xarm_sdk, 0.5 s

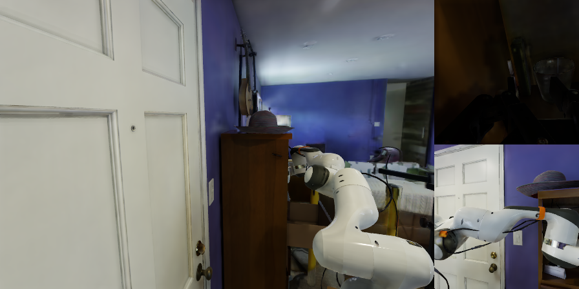R 612 505 -261, -47 87 -12, 87 44 -21, 44. Camera -623 96 101, 87 47 -13, 47 -88 -3
arm.set_servo_cartesian([611.5, 505.4, -261.1, -120.1, -76.2, 57.8])
arm.set_gripper_position(425)

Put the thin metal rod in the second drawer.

arm.set_servo_cartesian([611.5, 500.2, -249.7, -111.9, -78.1, 50.5])
arm.set_gripper_position(424)
